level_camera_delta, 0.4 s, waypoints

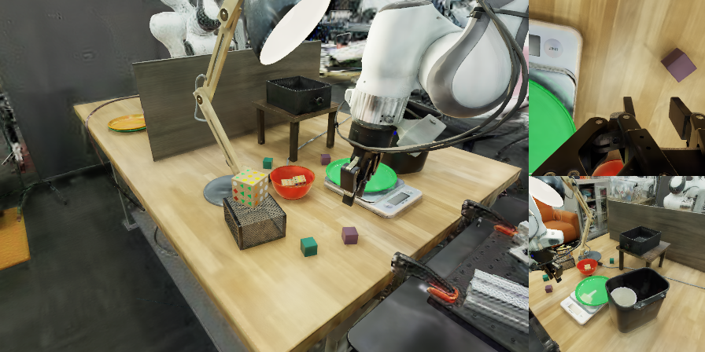R 177 353 539, -9 100 4, -65 -3 -76, 38. Camera 434, -1 49 87, 100 2 0

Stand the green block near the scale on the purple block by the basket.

R412505421503560498501
